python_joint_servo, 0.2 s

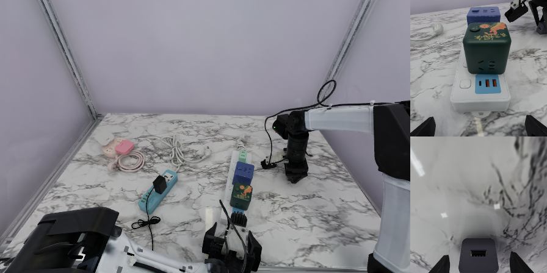R joints 17 118 84 -62 10 -62, 347 -329 24, -5 -20 -98, 98 -20 -1, 55. L joints -92 134 88 -20 -67 -62, 135 -81 43, 92 -20 -34, -23 -97 -4, 88. Camera -90 1 575, 76 -1 -65, 0 -100 2
right.servo_j([0.292, 2.056, 1.460, -1.086, 0.169, -1.078])
right.gripper.move(0.055)
left.servo_j([-1.608, 2.346, 1.542, -0.345, -1.172, -1.075])
left.gripper.move(0.088)

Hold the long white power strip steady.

right.servo_j([0.289, 2.013, 1.549, -1.209, 0.155, -1.083])
right.gripper.move(0.056)
left.servo_j([-1.575, 2.371, 1.502, -0.196, -1.151, -1.005])
left.gripper.move(0.089)
